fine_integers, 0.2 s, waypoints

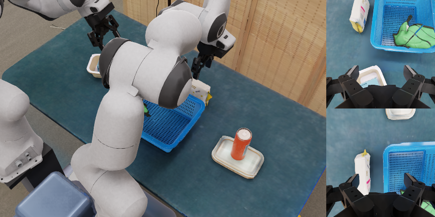R 586 -170 235, -13 1 -99, -99 -3 13, 85. L 490 206 236, 6 -48 -87, -99 -13 0, 85. Camera -243 -624 1204, 49 38 -79, 61 -79 0
58647,-17001,23505,21905,-21326,-1562,8475,49048,20625,23551,20744,-18176,5373,8470

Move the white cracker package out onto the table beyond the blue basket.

done
